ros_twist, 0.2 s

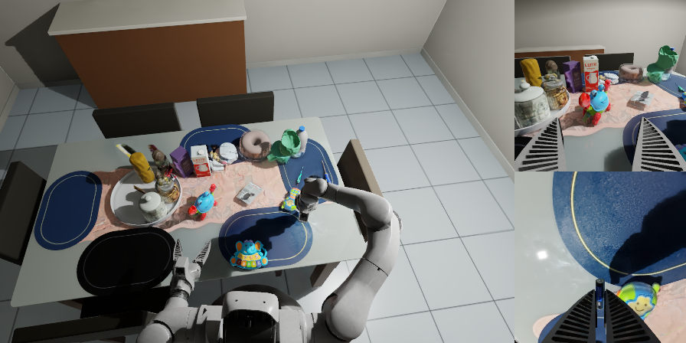R 575 -215 61, 25 -5 -97, 21 98 1, 12. L 341 262 191, 93 0 -36, 0 -100 -1, 119. Camera -91 -25 1380, 56 3 -83, 4 -100 -1

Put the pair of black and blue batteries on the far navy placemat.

right_twist: {linear: {x: 0.068, y: -0.035, z: -0.004}, angular: {x: -0.02, y: 0.00, z: 0.12}}
right_gripper: {position: 0.000}
left_twist: {linear: {x: 0.000, y: 0.000, z: 0.000}, angular: {x: 0.00, y: 0.00, z: 0.00}}
left_gripper: {position: 0.119}
